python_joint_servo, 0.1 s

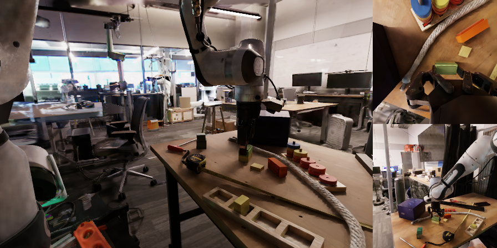R joints -18 26 21 -115 -13 140 -100, 603 25 32, -1 1 -100, -94 -34 0, 64. Camera 71 -308 258, 62 75 -21, 77 -64 -3
arm.servo_j([-0.322, 0.461, 0.368, -2.013, -0.230, 2.438, -1.744])
arm.gripper.move(0.064)

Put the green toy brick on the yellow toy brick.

arm.servo_j([-0.315, 0.475, 0.365, -1.989, -0.239, 2.429, -1.732])
arm.gripper.move(0.024)
